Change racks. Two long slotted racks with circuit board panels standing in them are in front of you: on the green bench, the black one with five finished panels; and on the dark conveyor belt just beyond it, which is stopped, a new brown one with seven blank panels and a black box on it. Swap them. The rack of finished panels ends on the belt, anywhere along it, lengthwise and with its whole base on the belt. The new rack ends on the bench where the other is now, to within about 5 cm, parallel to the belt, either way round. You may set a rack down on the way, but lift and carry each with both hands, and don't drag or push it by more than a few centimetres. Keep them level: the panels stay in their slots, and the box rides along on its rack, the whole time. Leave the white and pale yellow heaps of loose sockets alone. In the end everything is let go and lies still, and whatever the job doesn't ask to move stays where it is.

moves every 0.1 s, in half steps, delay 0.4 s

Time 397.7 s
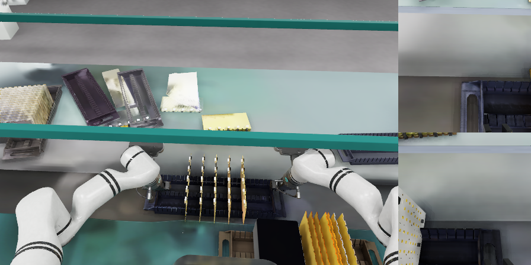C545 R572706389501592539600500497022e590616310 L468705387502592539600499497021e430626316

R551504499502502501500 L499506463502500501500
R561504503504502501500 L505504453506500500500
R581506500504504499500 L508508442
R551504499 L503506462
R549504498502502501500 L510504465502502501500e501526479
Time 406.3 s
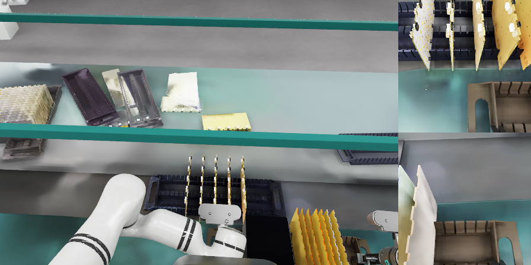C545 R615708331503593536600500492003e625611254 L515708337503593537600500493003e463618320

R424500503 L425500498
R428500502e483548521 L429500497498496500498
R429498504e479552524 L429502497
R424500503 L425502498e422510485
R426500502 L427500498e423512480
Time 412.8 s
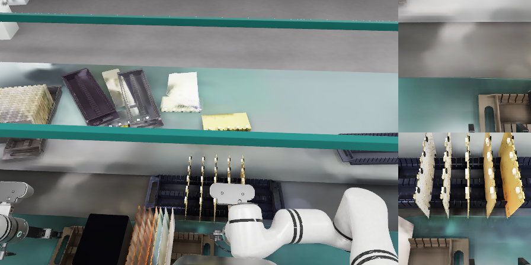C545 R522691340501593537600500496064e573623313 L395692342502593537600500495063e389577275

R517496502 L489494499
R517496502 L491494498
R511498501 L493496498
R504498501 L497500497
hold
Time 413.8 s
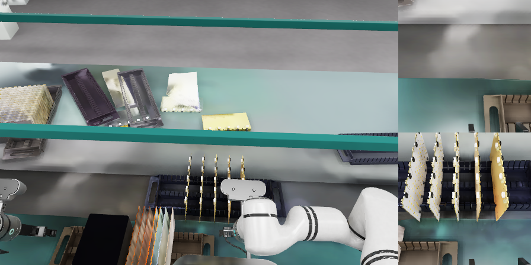C545 R527689340501593537600500496064e578621313 L392690342502593537600500495063e389576273

hold
hold
hold
hold
hold
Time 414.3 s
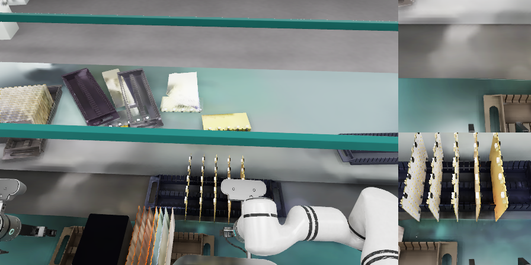C545 R528689341501593537600500496064e578621313 L392690342502593537600500495063e389576273

hold
hold
hold
hold
hold
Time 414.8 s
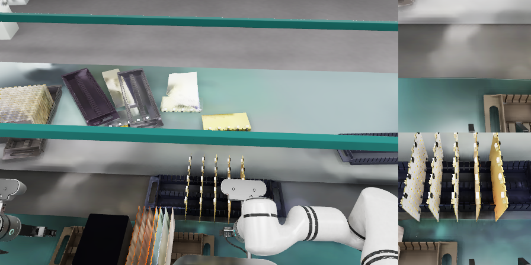C545 R528689341501593537600500496064e578621313 L392690342502593537600500495063e389576273

done
